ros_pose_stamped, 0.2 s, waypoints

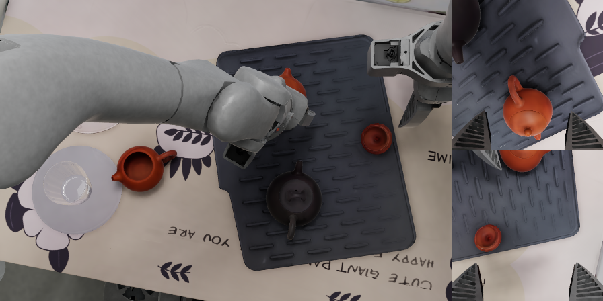R 451 -243 127, 14 -2 -99, 98 14 14, 119. L 409 -47 71, 36 -14 -92, 35 94 0, 105. Base. Camera 91 -9 1035, 22 4 -98, 17 -98 0
right_pose: {position: {x: 0.4507, y: -0.2429, z: 0.1275}, orientation: {x: 0.654, y: 0.753, z: 0.037, w: 0.060}}
right_gripper: {position: 0.1190}
left_pose: {position: {x: 0.4087, y: -0.0469, z: 0.0708}, orientation: {x: 0.174, y: 0.964, z: -0.035, w: 0.195}}
left_gripper: {position: 0.1055}
base: {forward: 0.0000, left: 0.0000, turn_left: 0.000}

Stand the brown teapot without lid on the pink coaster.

right_pose: {position: {x: 0.4510, y: -0.2430, z: 0.1276}, orientation: {x: 0.654, y: 0.753, z: 0.038, w: 0.060}}
left_pose: {position: {x: 0.3984, y: -0.0378, z: 0.0945}, orientation: {x: 0.174, y: 0.966, z: -0.035, w: 0.191}}
left_gripper: {position: 0.1066}
